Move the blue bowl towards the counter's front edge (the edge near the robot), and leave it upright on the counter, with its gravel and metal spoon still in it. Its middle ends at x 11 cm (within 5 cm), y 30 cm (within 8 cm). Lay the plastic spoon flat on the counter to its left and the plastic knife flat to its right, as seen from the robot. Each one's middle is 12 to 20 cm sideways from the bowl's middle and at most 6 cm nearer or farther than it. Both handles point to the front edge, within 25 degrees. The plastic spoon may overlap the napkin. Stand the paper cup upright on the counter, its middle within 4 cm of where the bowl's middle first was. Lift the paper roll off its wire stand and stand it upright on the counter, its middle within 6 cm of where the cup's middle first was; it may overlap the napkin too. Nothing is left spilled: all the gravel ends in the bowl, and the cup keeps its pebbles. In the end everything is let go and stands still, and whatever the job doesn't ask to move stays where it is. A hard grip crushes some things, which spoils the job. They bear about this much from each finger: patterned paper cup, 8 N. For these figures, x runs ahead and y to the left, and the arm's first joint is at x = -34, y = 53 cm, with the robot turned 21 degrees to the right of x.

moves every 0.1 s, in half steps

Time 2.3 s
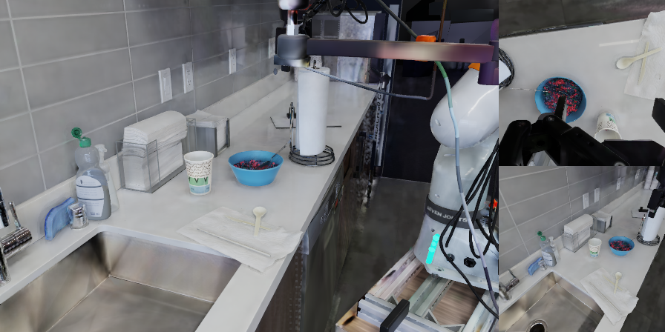C522 R528541519503599512449512415089e626473444

R492516494499512502460
R485534487499522502460
R470564477497542505460
R458586469495558507460
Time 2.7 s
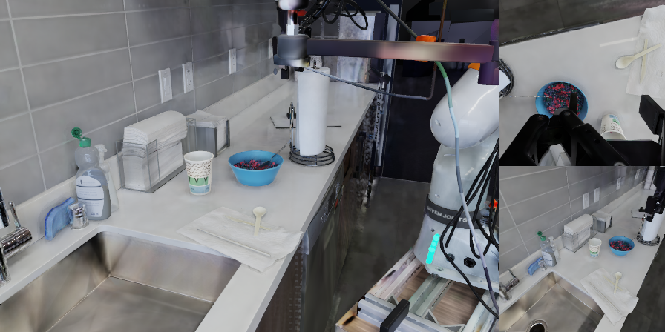C522 R526546517504599511440512421063e625473444

R450604463494570508461
R450612463493576507470
R447622464493580507479
R449628465493582510488
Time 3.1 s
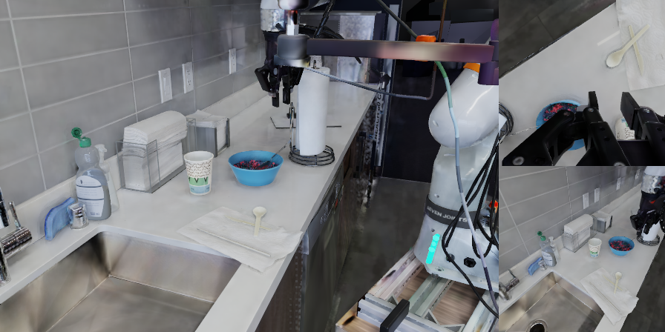C522 R519563511504600507416508447029e618471446

R449644465493580510500
R451656466494576508500
R455666467493568507500
R457670470494562505500
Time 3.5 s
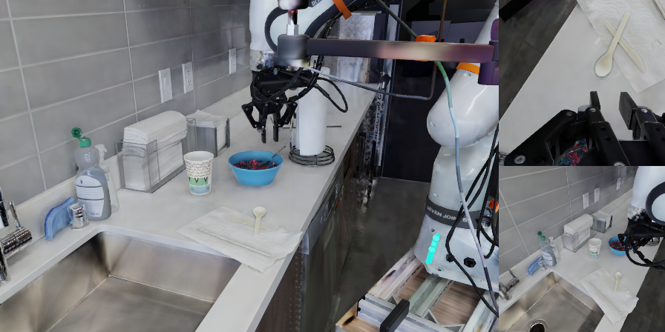C522 R512585505503600504402503479028e608470452

R462668474494554505500
R464664478494550505500
R470638484495540504500
R474612492496532502500
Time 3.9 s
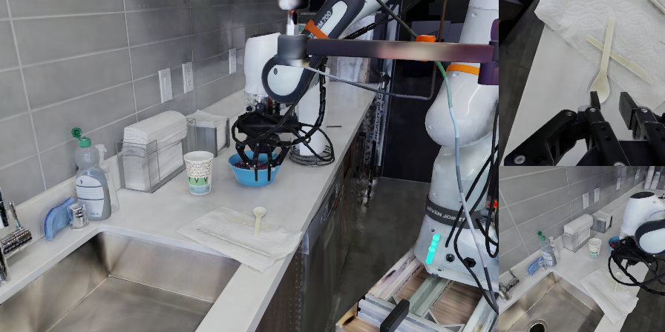C522 R508608500501600500400501501028e596471463

R481568499499520502500
R487534505500512500500
R490510508502508501500
R490496510
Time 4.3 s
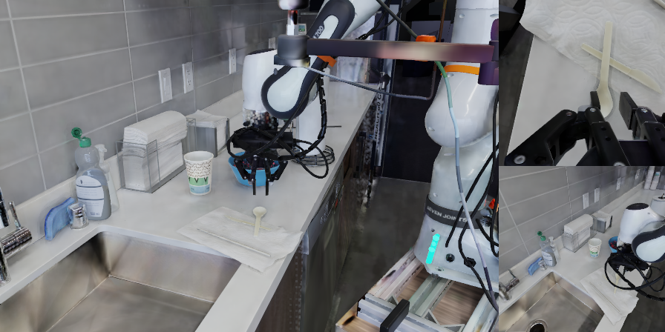C522 R507615500501600499400501507028e590473468

R490494510
R492494509
R494496508
R497498505
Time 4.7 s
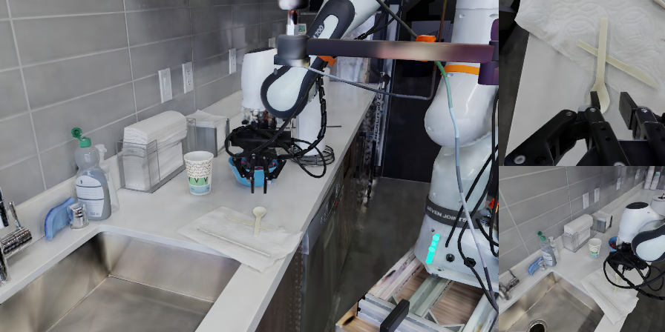C522 R506614501500600500400500509028e590473468

hold
hold
hold
hold
R498526499
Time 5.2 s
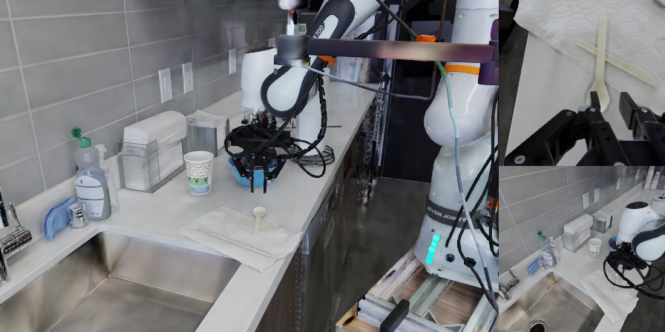C522 R506614501500600500400500509028e590473469

R497550498
R498578496
R499600494
R502602497
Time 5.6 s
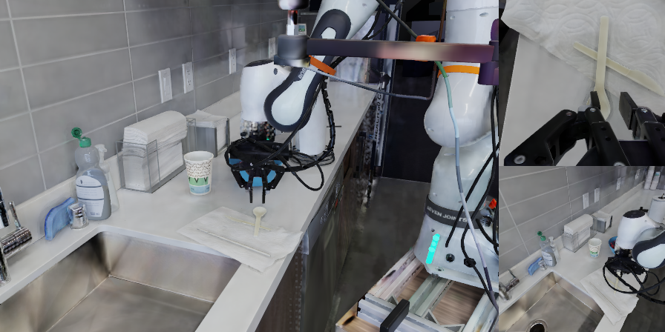C522 R505623500500600501400500509028e585476474

R503594499
R500574500
R497556501
R493532500
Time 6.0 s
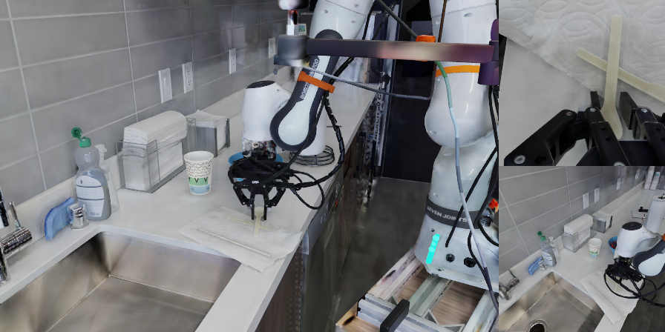C522 R506634500500600499400500509028e578480482

R494516501
R496506502
R497504501
R500506500
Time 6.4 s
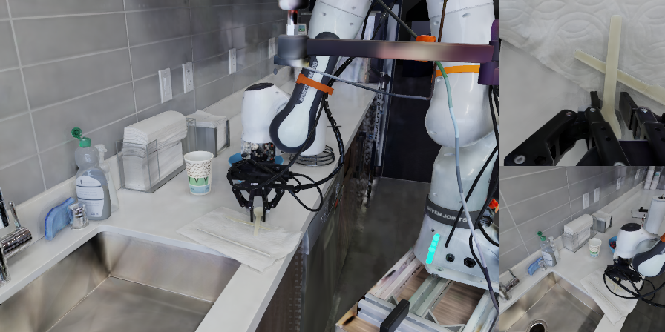C522 R506635500500600499400500509028e577481483

R500506500
R500504500501500498472
R500504500500500500472
R503506499500500500476
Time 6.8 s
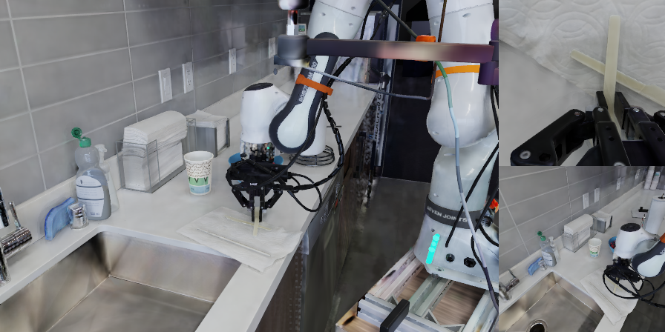C522 R505635500500600500400500509015e577481482

R506506499499500497485
R507506500499500497487
R507506500499500497487
R507484500498500499487
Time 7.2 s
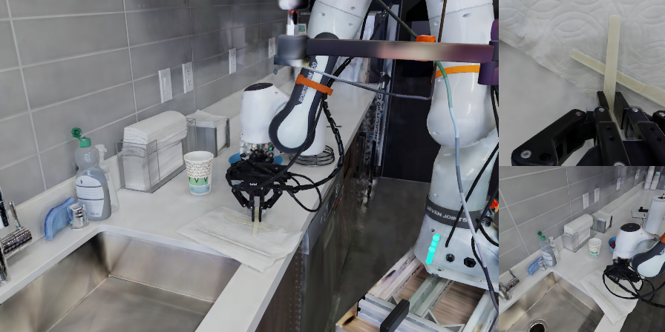C522 R505635500500600500400499509014e577481482

R507462500
R507444500
R507426500
R510434500
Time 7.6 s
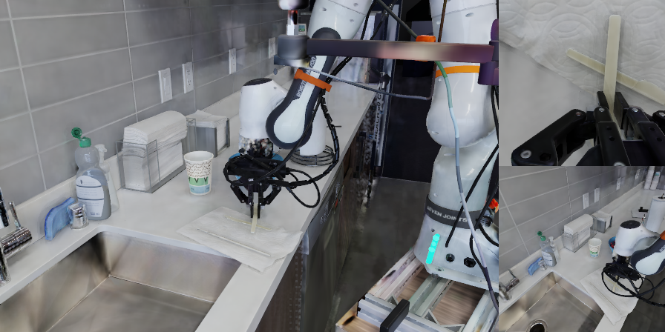C522 R504631501499600500401499511014e578480480

R513448499
R517466497
R519478496
R519482496
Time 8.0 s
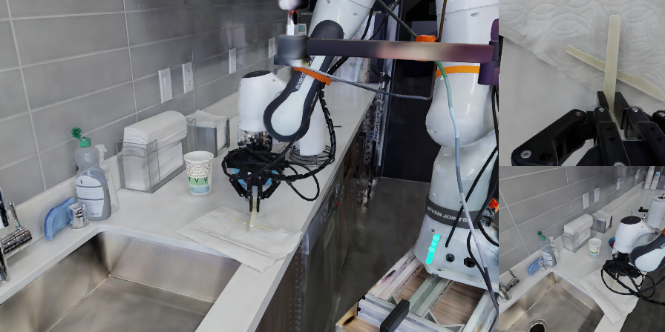C522 R504627501499600500401499510014e581478478

R518484498
R513486499
R508490498
R504496498
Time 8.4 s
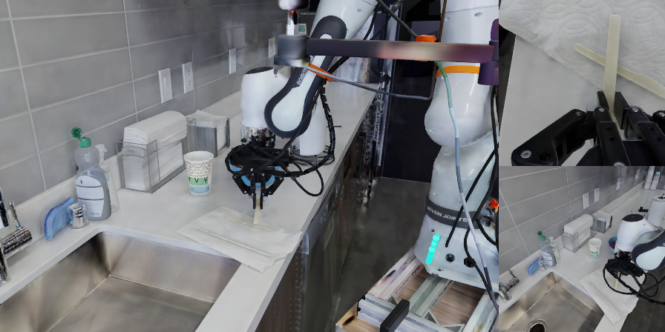C522 R506625500500600500400500509014e583477476

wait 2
R497504501
R496504502
R494504501
R494504501
R494504501
R494504501
R494504501
R498504503500486500490
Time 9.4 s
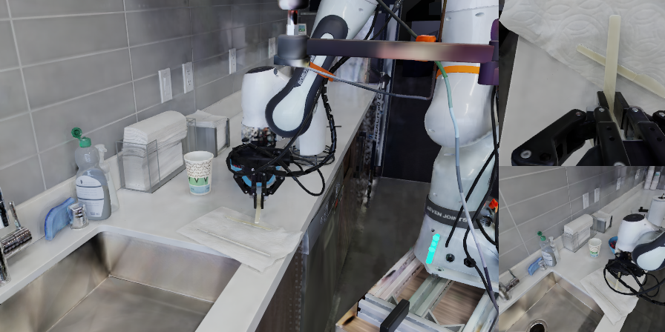C522 R506625500500600500400500508014e584476476

R501504506500474500490
R503504509500452500490
R508504513500436500490
R510504514500424500490
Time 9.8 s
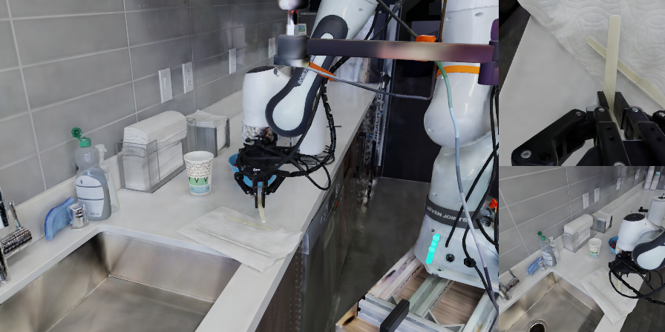C522 R507625502500600500401500485014e584476476

R513506514500418500490
R514506512500414500490
R515506510500414500490
R518508510500412500490
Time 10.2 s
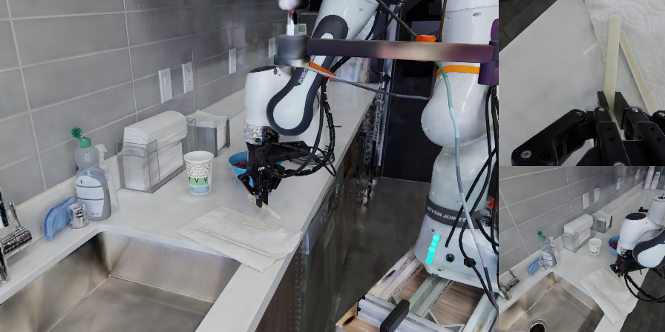C522 R508626504501600500416500446014e584476477

R518508510502412501490
R516512511502412501490
R515514510502414501490
R510532510502430501490
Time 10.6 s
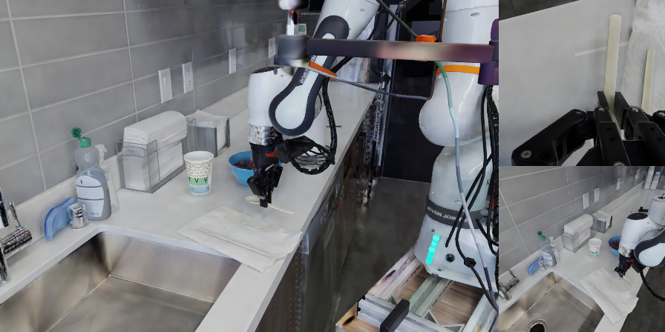C522 R511627505501600499445500416014e585477479

R509548508502444504490
R504554505502464504490
R501556503501480503490
R498540503501490503490
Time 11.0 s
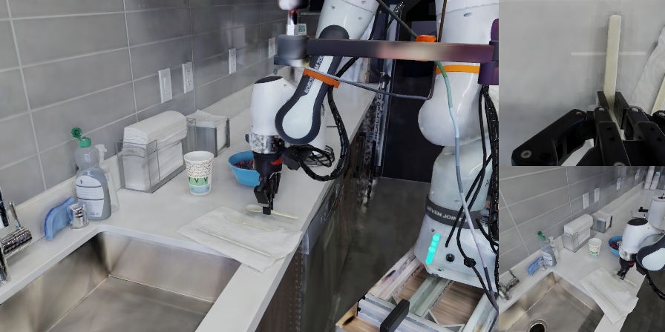C522 R513633506501600499461500408014e582479483

R493524503501494503490
R491510503503496502490
R488504504503496502490
R491504503503496502490
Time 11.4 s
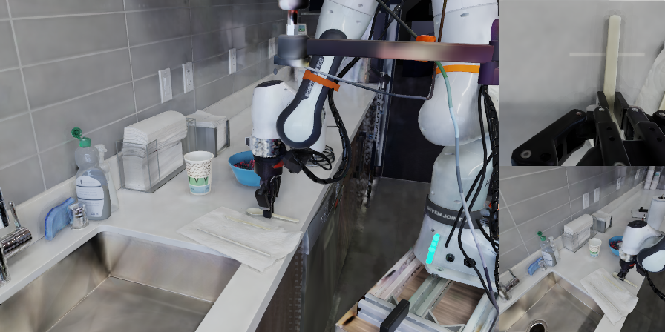C522 R513635506501600499462499408014e581480485

R491504503
R492504502
R494502501
hold
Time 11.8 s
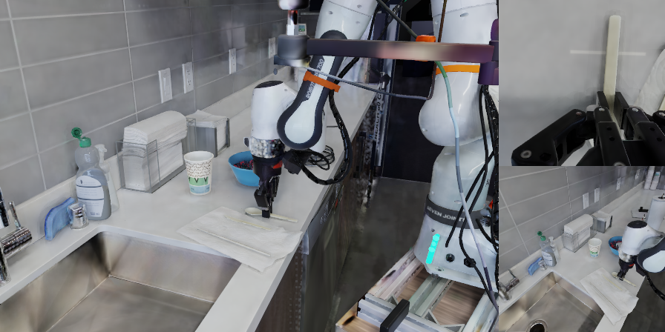C522 R512635506500600500464500407014e581480485

hold
hold
hold
hold
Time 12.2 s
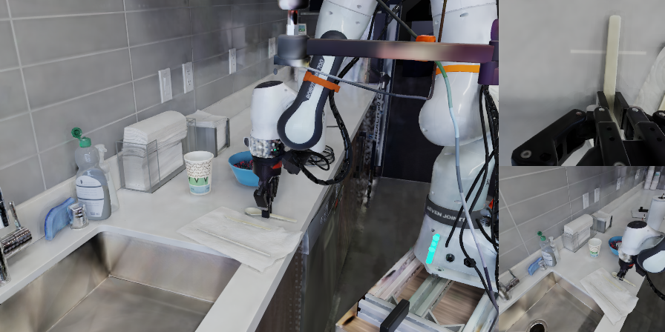C522 R512635506500600500463500407014e581480485

hold
hold
R501502498500500500514
R501502498500500500511
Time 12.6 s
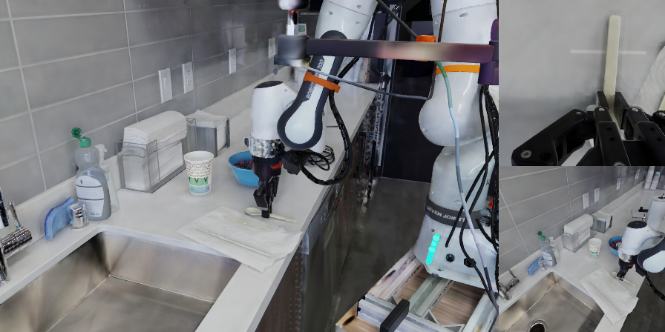C522 R512635506500600500463500407017e581480485

R501502498500500500511
hold
R500472500
R500444500
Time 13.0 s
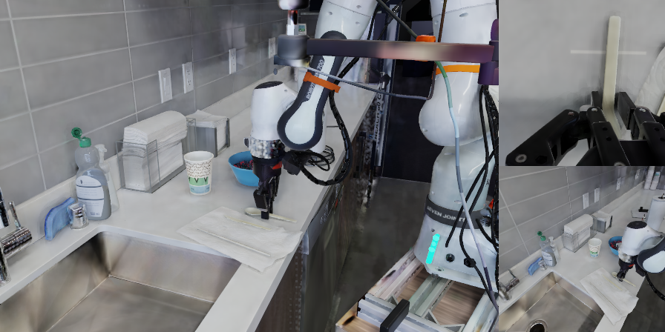C522 R511635506500600500462500407025e581480484

R492394494500502500500
R488348492501504498500
R461348476504514498500
R439366455504522498500
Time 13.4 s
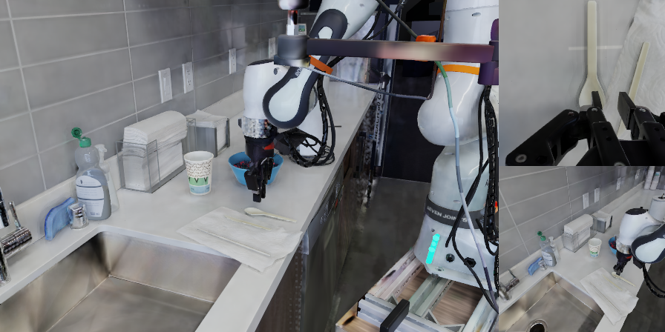C522 R505619505499600500457499410025e586476476

R439428448502522497500
R444482447499522497500
R466508465495514497500
R485514483496508495500
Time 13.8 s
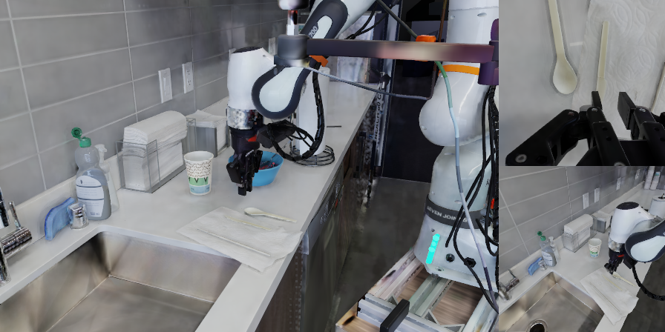C522 R497614498499600501449501414025e587475472

R493508495495504497500
hold
R500496500
R503494502
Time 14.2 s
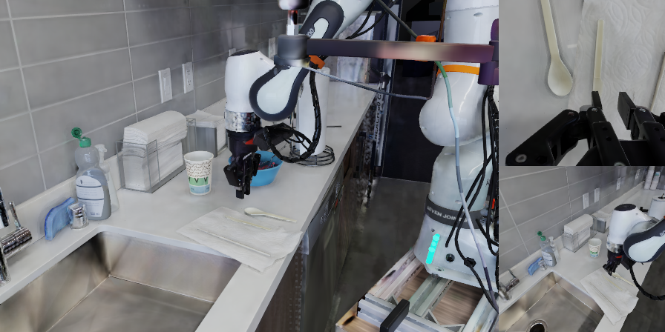C522 R496615497499600500448499415025e585476474

R503494502
R504496501
R503496499
R502496497
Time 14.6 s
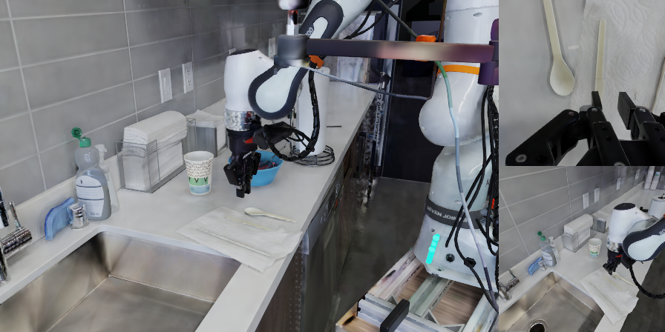C522 R496615498500600500448500415025e585476474

R502498497
hold
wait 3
R515520493
R525542485
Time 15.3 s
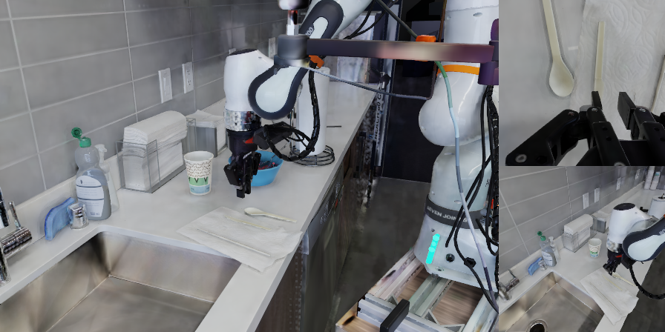C522 R497615497500600500448500415025e585476475

R529572483
R526596484
R514604490
R504602491
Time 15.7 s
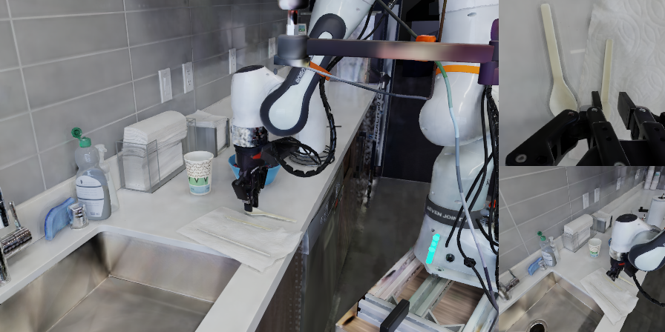C522 R502626496501600500448501415025e582478479

R496584492
R490568493
R489544495
R485526497
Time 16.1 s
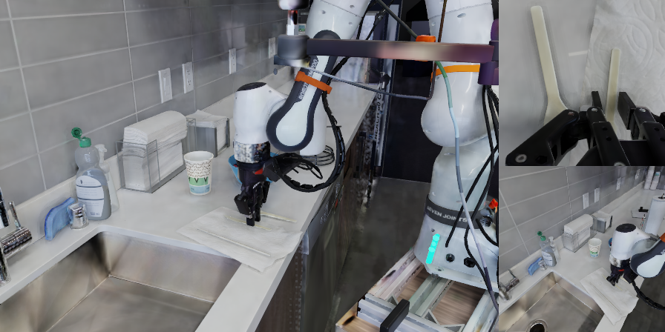C522 R503634495502600499448500415025e577482484

R487516498
R486512500
R488510499
R488512499
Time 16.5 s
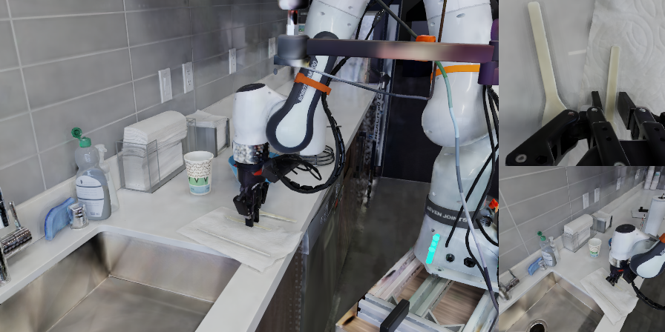C522 R502635495501600499448500415025e576482485

R492510497502500501475
R495508497502500501475
R497508498500500500479
R502508501500500500488
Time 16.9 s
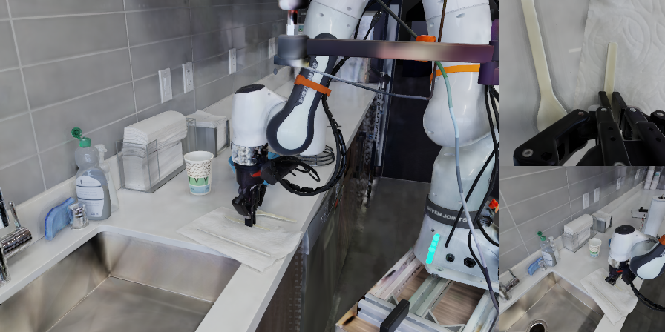C522 R500635495500600501448501415010e576482484

R503508502500500500490
R503508502500500500490
R503486502498500499490
R503464502
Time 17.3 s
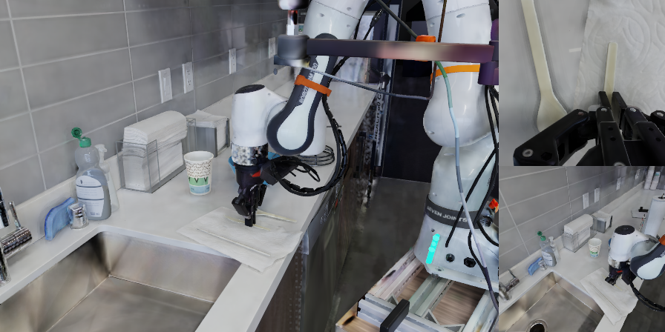C522 R500635495500600501448501415010e576482484

R503446502
R506430502
R511438502
R516452501
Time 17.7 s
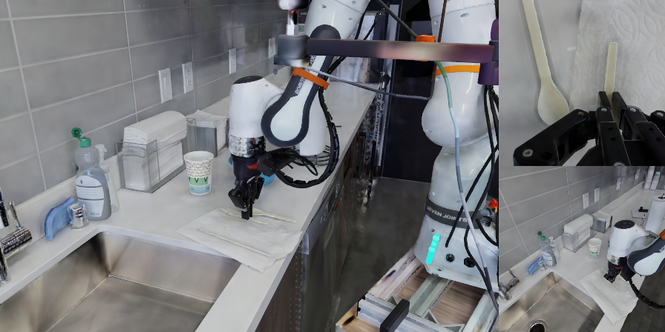C522 R498629495499600500446500416010e578480482

R519468501
R521480498
R523484499
R521486498
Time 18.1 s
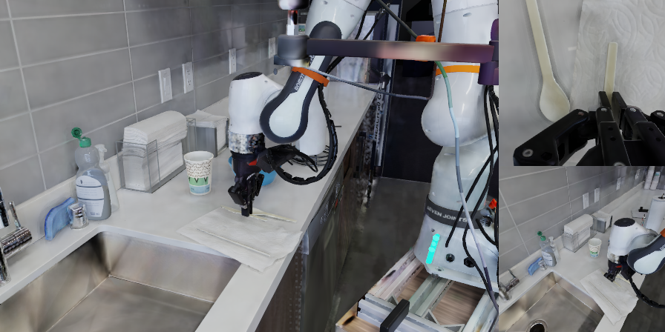C522 R499628495500600500447500415010e579479481

R520486499
R516488499
R510492500
R504496498
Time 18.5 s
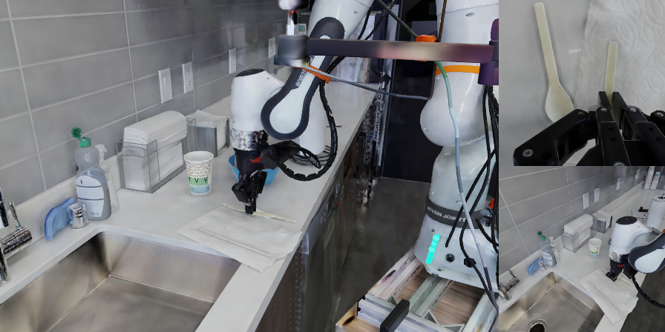C522 R501626495501600500448500415010e581478479

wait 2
R497502501
R497502501
R497502501
R497502501
R497502501
R497502501
R497502501
R513492524499498502490
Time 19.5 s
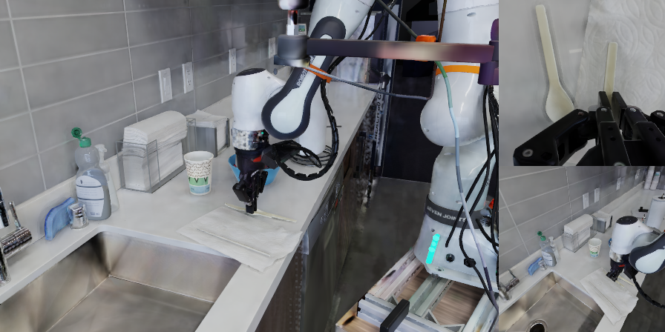C522 R501626495501600500448500415010e582478478

R531482546499496502490
R563462585501492503490
R591446611502490501490
R612436630504488501490
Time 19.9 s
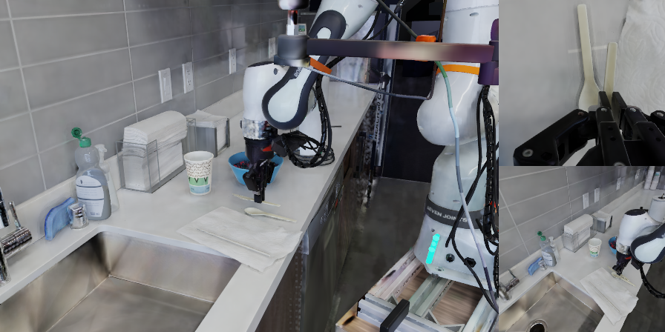C522 R508622507499600497451497413010e587476477

R624432637506486499490
R629440640506486499490
R630450639506486499490
R629466640503488499490
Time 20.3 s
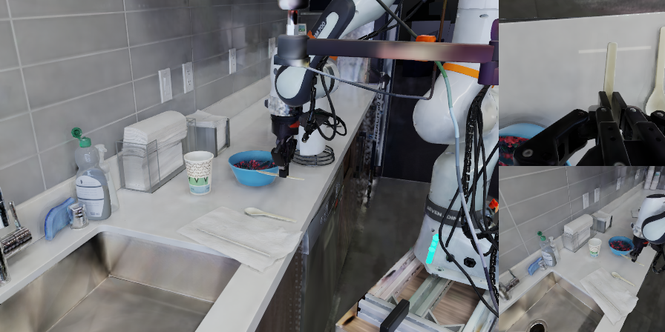C522 R527614529499600499456499410010e595473472

R628480639503490499490
R625496640500490500490
R622504640500490500490
R611514642498490499490
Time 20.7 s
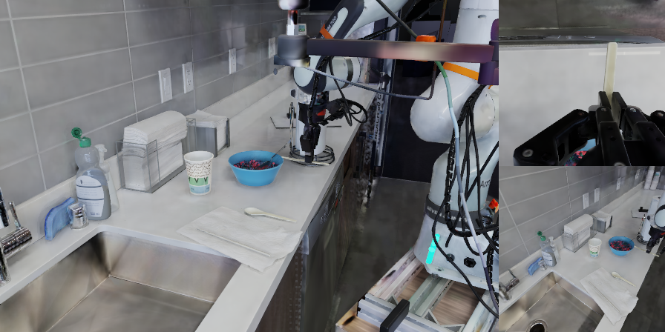C522 R547612550499600500460499408010e599473475

R603524644498492499490
R559550623497492498490
R521572604498492496490
R476592573498494496490
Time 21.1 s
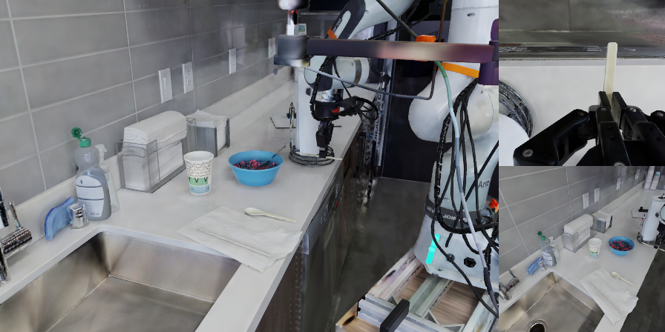C522 R557616566498600499462498407010e599476486

R446602557
R434602547
R431598540
R446580536
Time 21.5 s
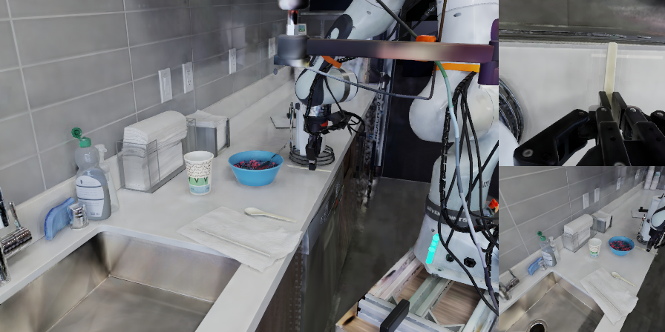C522 R549629569498600497465496406010e595482499

R461564532505502496490
R478544529505504496490
R490526525507504497490
R494516523507504497490
